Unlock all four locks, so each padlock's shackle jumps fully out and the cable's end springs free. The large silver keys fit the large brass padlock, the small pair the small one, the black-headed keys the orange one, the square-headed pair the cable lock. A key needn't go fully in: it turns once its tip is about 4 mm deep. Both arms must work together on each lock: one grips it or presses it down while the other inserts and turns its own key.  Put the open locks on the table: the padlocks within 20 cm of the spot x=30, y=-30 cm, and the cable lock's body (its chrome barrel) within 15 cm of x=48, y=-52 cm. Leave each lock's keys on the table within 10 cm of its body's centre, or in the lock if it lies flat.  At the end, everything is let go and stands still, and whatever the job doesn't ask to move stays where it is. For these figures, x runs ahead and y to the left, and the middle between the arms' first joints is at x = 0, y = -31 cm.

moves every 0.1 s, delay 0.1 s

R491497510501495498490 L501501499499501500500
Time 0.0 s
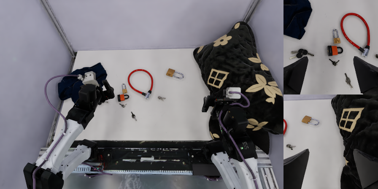C560 R579669348504520598600500496087 L444685368504543590596474508088

R482494520503489496490 L502502498499502501500
R473501537500483491493 L505508498495508506467
R466506550498478487500 L508513498492513510467
R462517560494474485500 L513521500487523517476
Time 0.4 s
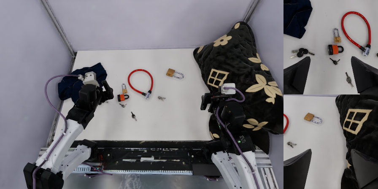C560 R575672354497525597600496505078 L444687368505545589597476507067

R461524564491472484500 L517523502485530521500
R462527563490471485500 L518521506484536524500
R464522562492471486500 L519519508485540524500
R465515562494470489500 L518520509486543522500
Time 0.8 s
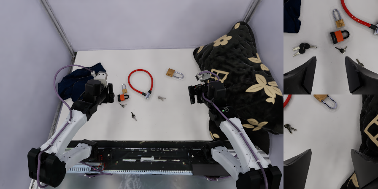C560 R565692371479552583594486532078 L448697369515563576599495485055

R465511562495469492500 L517521509486544520500
R466517558492469495500 L517522508487545516500
R467524553488468497500 L517521507487546513500
R469522543484468500500 L517520503486546508500
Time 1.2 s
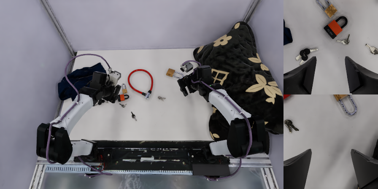C560 R555704388463567565580487559078 L452706372527579555585507448055

R470518535480468502500 L516519499485546505500
R470504537482470505500 L517509499486545501500
R469493540484471507500 L517500500487544498500
R470499548491474508500 L518494511494540495500
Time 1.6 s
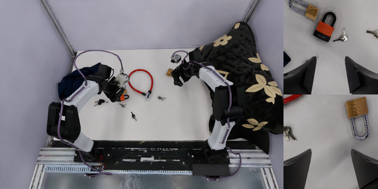C560 R546711406449576540561499579078 L456713375537589528557502418055

R473510552495477508500 L518493521499536493500
R481522546500482506500 L514507522502527493500
R487526542503487505500 L511519523504520494500
R495519525505492503500 L506523512502512496500
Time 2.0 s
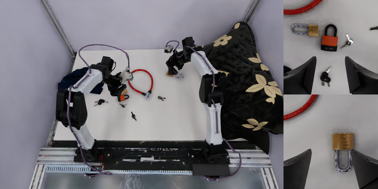C560 R537717427439574527544503590078 L459714382545588514530500405055

R499507518507496503500 L504520508502506497500
R500498507505498503500 L503514500500503497500
R500497502503498503500 L502513494497502497500
R500496499501498502500 L502509494497502497500
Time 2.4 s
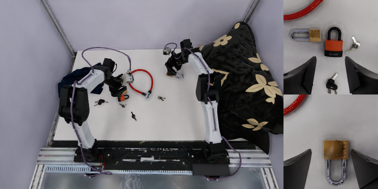C560 R537725431438574527541502591078 L459720385545588513524502403055

R500492499502498502500 L502506495497501497500
R500491500502498503500 L503504496498501497500
R500491500502498503500 L503503496498501496500
R500490501502498503500 L503503496498501496500
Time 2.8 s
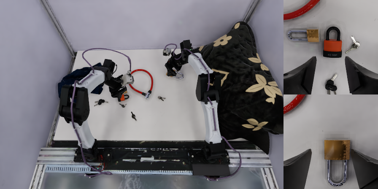C560 R537726431438574526541502591078 L459722384545588512524501403055

R500489501502498503500 L503503496498501497500
R500490501502499502500 L503502497498501497500
R499490501 L503501498498501497500
R498491501 L502501498
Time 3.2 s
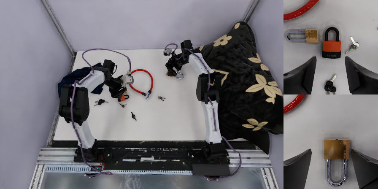C560 R537726431437573526540503591078 L460722384547588511523500403055

R498491500
R498492501
R499492501
R499492501
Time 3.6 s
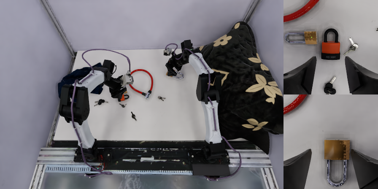C560 R537726431436573526540503592078 L460722383549587510523499403055

R499493501
R499493501
R499494501
R499496500
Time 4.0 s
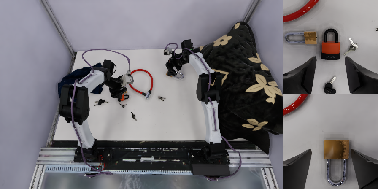C560 R537724431436572526540502592078 L460722383549587510523499403055

hold
hold
R500502500
R500502500
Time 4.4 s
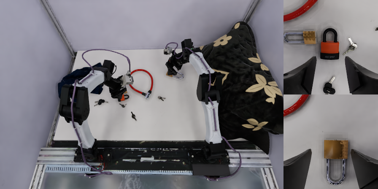C560 R537723431436572527540501592078 L460722383549587510523498403055

R500502500
hold
R500502500
R501502500
R501502500
hold
R502505502 L500499502
R503508503 L500499503502500500500
R505510507 L503502505502501500500
R506512510 L505506506503502500500
R506515512501500500500 L507509508504503500500
R506524508500500500500 L507512510504503500500
R506536503497500500500 L506517509504503500500
R505541502497500500500 L506521507504502500500
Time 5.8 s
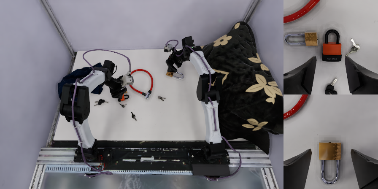C560 R537719435435570531540497592078 L460724384549587510522499402055

R505544500496500500500 L505522503503502500500
R505546498495500500500 L504523499
R506544497495500500500 L503520498500502500500
R506543497494500500500 L503519497
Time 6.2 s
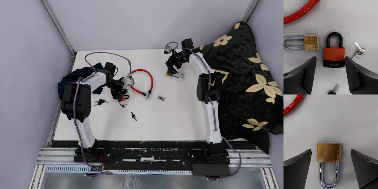C560 R537724435435570531540496592078 L461730385549587511522500402055

R506540496494500500500 L503516497
R505538496494500500500 L503514496500501500500
R505536495494500500500 L502512497
R505534494494500499500 L502513496500501501500
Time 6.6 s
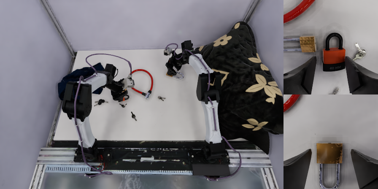C560 R537727435435570531540497592078 L461732384549587509521499402055

R505534494494500499500 L502513496
R505533494494500500500 L502513496
R505532495494500500500 L502513496
R505531495494500500500 L502513496
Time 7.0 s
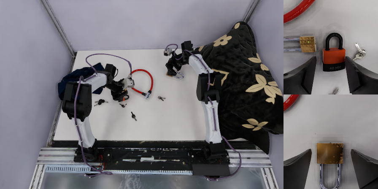C560 R537728435435570530540497592078 L461732384549587509521499402055

R505530495494500500500 L502513496
R504527495495500500500 L502512496
R503518496497500500500 L502512496
R501506498 L502512497
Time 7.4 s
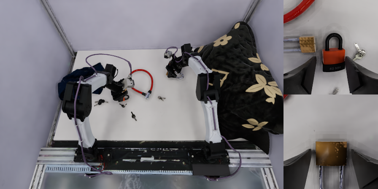C560 R539734434436572528540501591078 L461732384549587510521499402055

R500503498 L502512497
R500502497 L501512497
R500502497 L501512497
R500502497 L501512497
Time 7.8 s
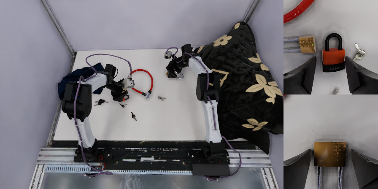C560 R539735434435571528540500592078 L461732384550586509521499402055

R500502496 L501512497
R500502497 L501512497
R500502497 L501512497
R500502497 L501512497
R500502497 L501512497
R500502497 L501512497
R500502497 L501507496
R500502498 L500502495499501502500
R501503498 L501502496499501502460
R501504499 L501502497500501502460
R501504499 L500502501501501502460
R501505498 L499505501501501503463
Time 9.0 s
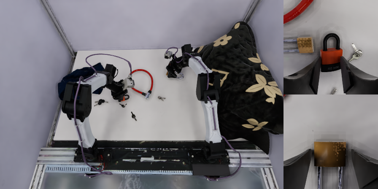C560 R539735434435571528540500592078 L461731383550586508521497402036

R501505499 L499505501501501503464
R501506498 L499505501501501503464
R501506497 L499505500
R501506497 L499505501
R501506497 L499505500
R501506497 L499505500
R501506497 L499505500
R501506497 L499505500
R501506497 L499505500
R501506497 L499505500
R501506497 L499505500
R501506497 L499505501
R501506497 L499505500
R501506497 L499503500501501503524
R501506497 L499500499500501503524
R501506497 L499500500500501503523
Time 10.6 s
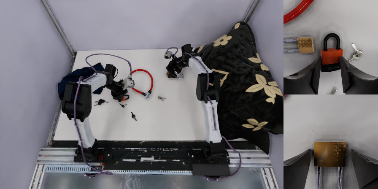C560 R539735434435571528540500592078 L461731383550586508521497402036

R502506497
R502506497 L500499502501500502500
R501506497 L501498503
R501506497 L501500504502500501500
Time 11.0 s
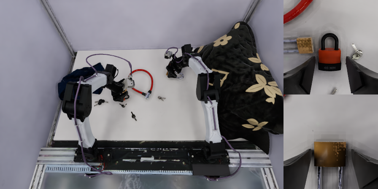C560 R539735434435571528540500592078 L462732383550586508521497402058

R501506497 L501503505503500501500
R501504497 L501506505503500501500
R501502497 L501509503
R501502497498500499460 L500510500500500502500
R501502498498500499460 L499510498
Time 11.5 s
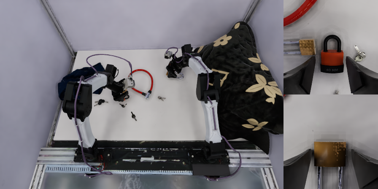C560 R539735434435571528540500592072 L462733384550586510520499402058

R501502498498500499460 L499507498
R501501499498500500460 L499505498500500502500
R501501499499500500460 L499503498
R500501499499500500460 L499502498
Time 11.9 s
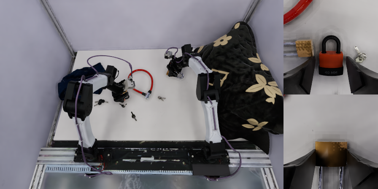C560 R539735434435571528540500592057 L462734384550586509520498402058

L499502498
L499502498
L499502499
L499502499
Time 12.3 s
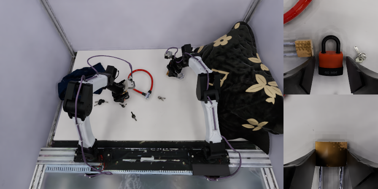C560 R539735434435571528540500592057 L462735384550586509520498402058

hold
hold
hold
L500500500500500500460
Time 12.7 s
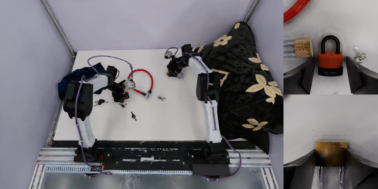C560 R539735434435571528540501592057 L462735384549587509520499402058

L500500499500500500460
L500500499499500500460
L500500499499500500460
L500500499499500500460
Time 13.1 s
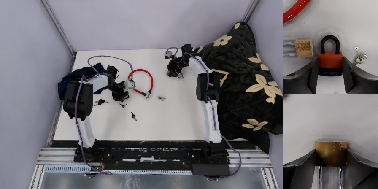C560 R539735434435571528540501592057 L462735384549587509520499402042

L500500499499500500460
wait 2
R500499499499500500490 L500497497
R501497497498500500490 L499495496498500500490
R501493493496500499490 L499490495
R501488489495500499490 L498484495497499501490
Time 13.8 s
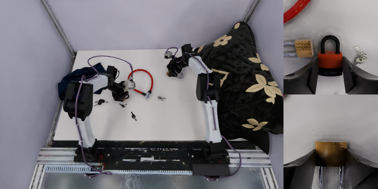C560 R539735434435571527540501592057 L462735384548587509520499402042

R500477485494496500490 L498472498498494501490
R500465484494492501490 L498460503500488501490
R500453481499484502490 L506449509505478501490
R498442480507478504490 L515439515511469500490
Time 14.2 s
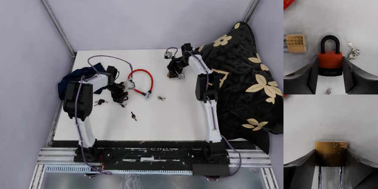C560 R540734429437575518537509592057 L460734380545589505526493404042

R499441463514470507490 L529443516516457499490
R500441452520465510490 L538454515518447498490
R505451435519464510490 L545473499514444498490
R507461426516465509490 L548484488510443498490
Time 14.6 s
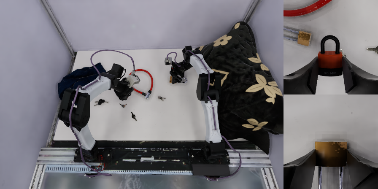C560 R542734414435576498513514598057 L469723379535590526555503417042

R504471441516468510490 L551485483510445497490
R501479456514471511490 L553481482511447495490
R498484483513478510490 L555487487512449492490
R496489498512484508490 L556495490512451490490
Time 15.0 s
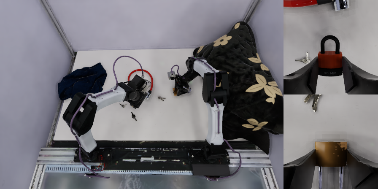C560 R546734393435574481483511598057 L486724367517591538583508445042

R494490504509491507490 L550506497510456490490
R494493509508496506490 L542513500508460491490
R494494509507498505490 L528510506506469491490
R494496509506499505490 L520504512506476491490
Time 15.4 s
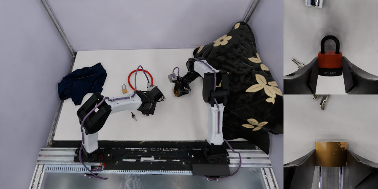C560 R546734392435573478474506596057 L501731359505590544597507476042

R494497509505500505490 L514496516507484491490
R494499508505500505490 L514492517508491492490
R494500508505500504490 L513492517508494494490
R495500507505500504490 L511494517508496495490
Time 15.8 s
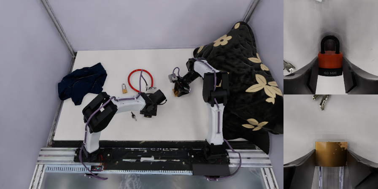C560 R546734392435572478474506596057 L502735358501590543599504489042

R495500507505500504514 L510495515507497496490
R495500507504500504514 L509497515507497496490
R495500506504500504514 L508498514506497497490
R496501506504499503500 L507499513506497497490
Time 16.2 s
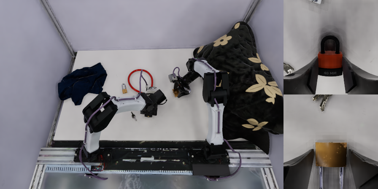C560 R545734392434571478474506596069 L503735359502590544599503490042

R498498505504499502500 L506499512506497497514
R499495503503499501500 L506499512506497498514
R500489500501500501500 L505499512505497498514
R500483498 L503499510505497499500
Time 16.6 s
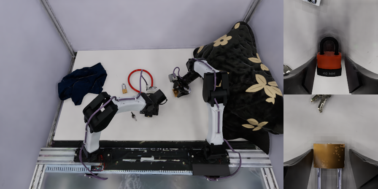C560 R545734393432571478473504596070 L504735359502589545599502490054

R501471496499500499500 L502497509504498499500
R502460494497500499500 L501494508504498500500
R505444492494503493500 L499489506503498501500
R507432493492507488500 L498484505502498501500
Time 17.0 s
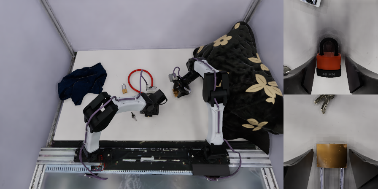C560 R545732392433570476473507596070 L504735360502589545600502491055

R511430495490514479500 L496473503501499502500
R514431495488521471500 L495462501500499503500
R511446499490528468500 L493448498497507506500
R509462501493534466500 L490437493493514509500
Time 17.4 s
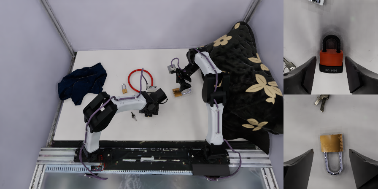C560 R547718395443579479487516598070 L503732359499590543599506490055

R509478498493539468493 L484429491488527512500
R510480500497542468493 L478427489483538514500
R509477502502545471495 L469440495482545513500
R509474500505546472500 L462454502482549511500
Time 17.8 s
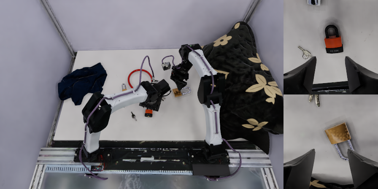C560 R548717393464592483524527593064 L503715358500594535593513467055

R508463495507545476500 L452472507482548508476
R507451493508542479500 L450479510483548505476
R503446502513535486500 L450482510485548501483
R500447509516528491500 L451481509486548497500
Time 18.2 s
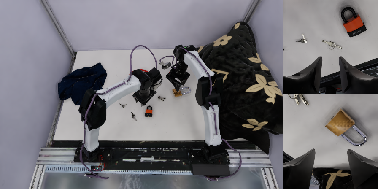C560 R549715391483598490561518577064 L489710362500599516571511431032

R492456516522525493500 L452481508487547493500
R485464521526524494500 L451482506487545490500
R471474510531529492500 L450485504489543487500
R461482500533535492500 L451488502490542485500
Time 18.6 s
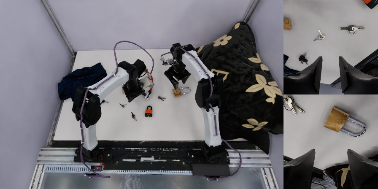C560 R547712391492600502578505562064 L474708368507600502540499408032

R451481486536541494500 L454488505494540481500
R444474482539544498500 L457487508497539478500
R438465484544546508500 L459494516504536476500
R434459486547546516500 L459502522510534475500
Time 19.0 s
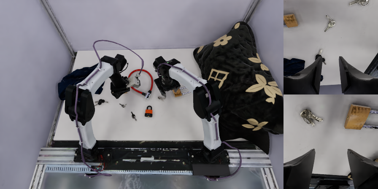C560 R531717379508598521591484538064 L457708373519598491509489401032

R435468487545542524500 L460518522513530477500
R435478488542537529500 L462529524516526478500
R451495488532528526500 L470533517513520483500
R464505489523521521500 L477533511510514487500
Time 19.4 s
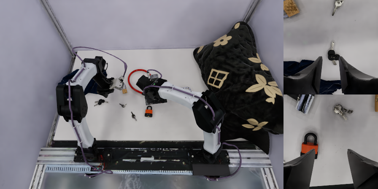C560 R513719365508588546599488506064 L440716378533594491486496401032

R481502498515514514500 L490527504505509491500
R492496505511509509500 L499524497501505493500
R498490511509506506500 L504515494499503494500
R502490510508504503500 L506509492497501494500
